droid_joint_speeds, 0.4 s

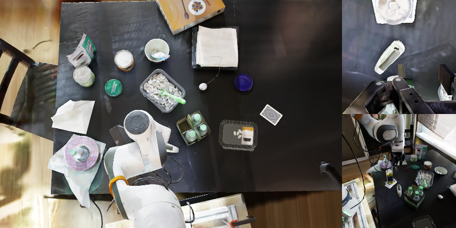R joints -6 -8 12 -150 1 142 80, 420 39 222, -1 -1 -100, 96 28 -1, 48. Camera 283 -24 1352, 18 -4 -98, -20 -98 0

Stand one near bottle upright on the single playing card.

[-0.13, -0.01, -0.15, -0.02, -0.04, 0.01, -0.25, 0.46]
